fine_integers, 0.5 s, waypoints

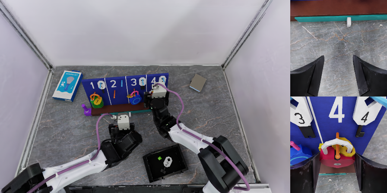R 455 -84 127, 95 8 -29, 8 -100 -1, 66. L 287 69 80, 82 7 -57, 8 -100 -1, 60. Camera 56 -23 877, 47 -2 -88, -2 -100 1
45499,-8438,12711,-24799,-911,-18326,6593,28716,6891,7989,-27471,-998,-14347,5994

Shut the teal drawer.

45760,-8451,11409,-24759,-1260,-18385,2457,28706,6873,7977,-27497,-987,-14333,5994
